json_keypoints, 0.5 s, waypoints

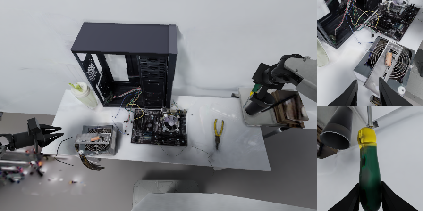R 542 -366 331, 42 -27 -87, 53 85 -1, 27. L 358 483 214, 43 -70 -57, -85 -52 -1, 28. Base. Head 0 64. Camera 160 62 864, 45 0 -89, 0 -100 0
{"right": {"points": [491.8, -333.8, 435.4, 529.5, -386.1, 331.5, 554.6, -346.2, 331.2]}, "left": {"points": [306.0, 566.7, 282.3, 337.7, 470.2, 214.0, 378.5, 495.4, 214.3]}, "base": [0.0, 0.0, 0.000], "head": [0.000, 1.111]}

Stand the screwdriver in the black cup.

{"right": {"points": [471.5, -435.7, 409.2, 553.8, -498.6, 347.7, 564.6, -481.7, 348.2]}, "left": {"points": [305.9, 566.6, 282.3, 337.2, 469.9, 214.0, 378.8, 495.5, 214.3]}, "base": [0.0, 0.0, 0.001]}
